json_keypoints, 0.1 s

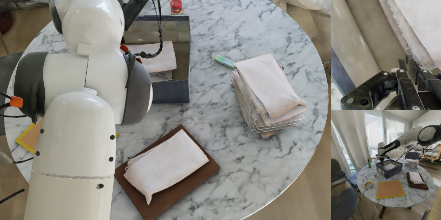R 790 71 68, 6 -3 -100, -91 41 -7, 14. Camera -10 -192 869, 55 10 -83, 5 -99 -9
{"arm": {"points": [782.4, 74.9, 188.1, 805.7, 64.2, 69.7, 774.6, 78.3, 67.2]}}

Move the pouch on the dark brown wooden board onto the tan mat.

{"arm": {"points": [783.2, 77.8, 204.8, 806.4, 67.1, 86.3, 775.3, 81.2, 83.8]}}
